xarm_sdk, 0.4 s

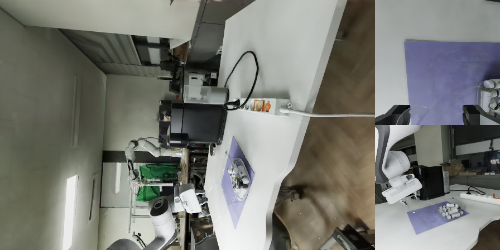R 682 231 114, -3 -34 -94, -9 -94 34, 52. Camera 44 -495 315, 88 46 -11, -8 -9 -99
arm.set_servo_cartesian([681.7, 230.6, 113.9, 160.1, -0.1, -5.5])
arm.set_gripper_position(564)

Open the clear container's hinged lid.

arm.set_servo_cartesian([705.6, 234.0, 99.6, 155.6, -1.5, -4.2])
arm.set_gripper_position(582)
